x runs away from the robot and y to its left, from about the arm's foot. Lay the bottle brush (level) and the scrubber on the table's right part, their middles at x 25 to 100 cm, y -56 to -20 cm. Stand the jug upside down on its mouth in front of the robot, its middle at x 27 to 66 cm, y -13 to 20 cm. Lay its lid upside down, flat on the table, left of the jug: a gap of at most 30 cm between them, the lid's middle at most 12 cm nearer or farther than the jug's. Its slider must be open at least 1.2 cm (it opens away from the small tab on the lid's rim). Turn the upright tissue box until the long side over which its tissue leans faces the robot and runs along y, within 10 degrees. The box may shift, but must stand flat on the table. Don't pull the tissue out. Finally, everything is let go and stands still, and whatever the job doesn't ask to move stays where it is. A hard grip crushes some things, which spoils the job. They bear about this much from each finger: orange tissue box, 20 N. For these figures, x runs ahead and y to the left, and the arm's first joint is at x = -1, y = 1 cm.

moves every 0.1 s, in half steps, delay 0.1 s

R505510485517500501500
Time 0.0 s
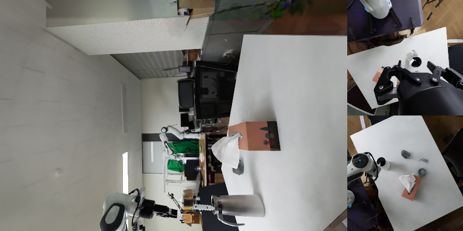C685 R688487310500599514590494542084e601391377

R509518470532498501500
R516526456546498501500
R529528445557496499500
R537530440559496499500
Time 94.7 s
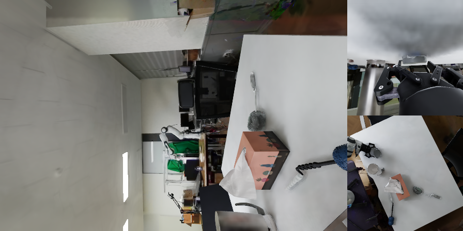C685 R732582334495552415600497493085e678443392

R487500506503504505500
R491500504
R494500502
R496500501
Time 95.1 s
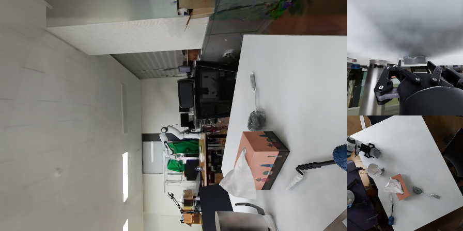C685 R730583335493553416600499491085e678443393

R496500501
R496500501
hold
hold
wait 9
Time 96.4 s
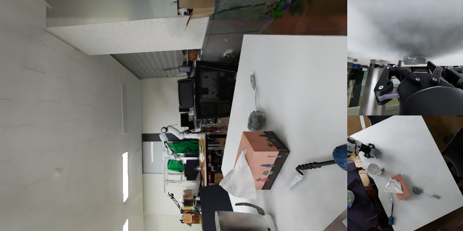C685 R730583335492553416600500491085e678442393

hold
R501478516
R504458531
R501428528
R499400520e457426511
R494374494e448406501
R489356472
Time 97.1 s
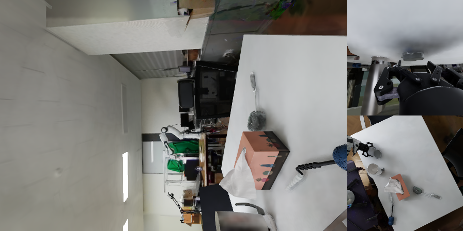C685 R731576338493554416600499491085e675438394

R484390472
R482428480
R485464491
R492484495
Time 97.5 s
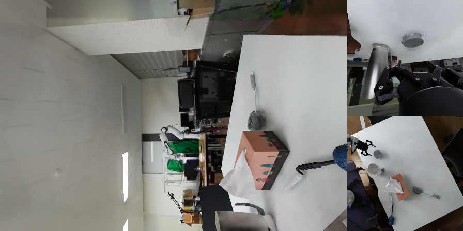C685 R731562335492554416600499490085e669427393

R497492495
R502492496
R503490498
R506492498
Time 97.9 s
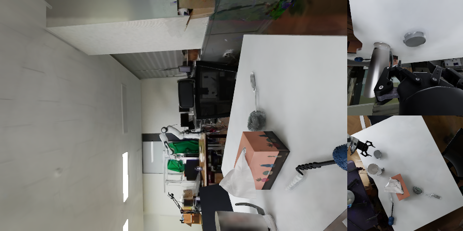C685 R729561335492554416599500490085e668426393

R507492500
R507494500
R507496500
R509496499
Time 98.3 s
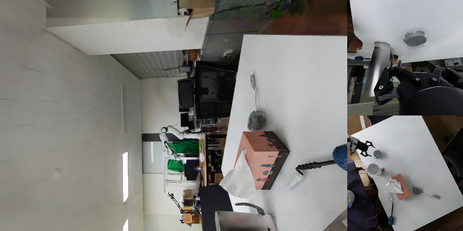C685 R729561335491553416599500490085e668426393

R509496499
R509496499
R504498499
hold
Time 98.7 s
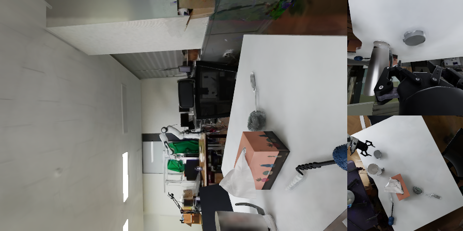C685 R730560335492553416600500491085e668425393

hold
hold
hold
hold
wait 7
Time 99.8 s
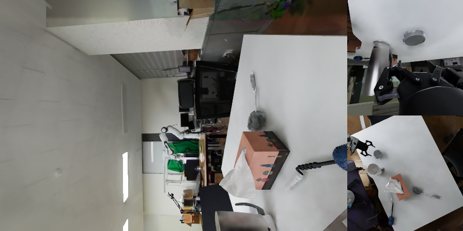C685 R730560335492553416600500491085e668425393

hold
hold
hold
hold
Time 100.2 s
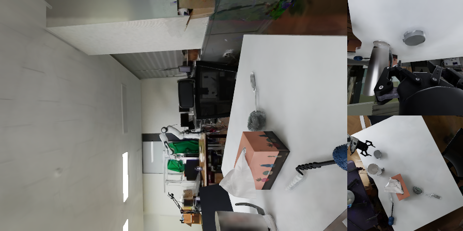C685 R730560335492553416600500491085e668425393

hold
hold
hold
hold
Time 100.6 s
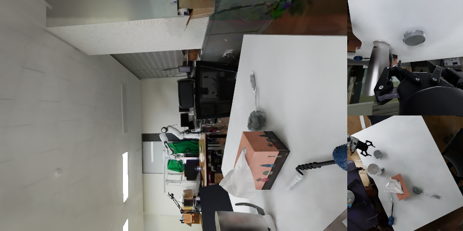C685 R730560335492553416600500491085e668425393

done
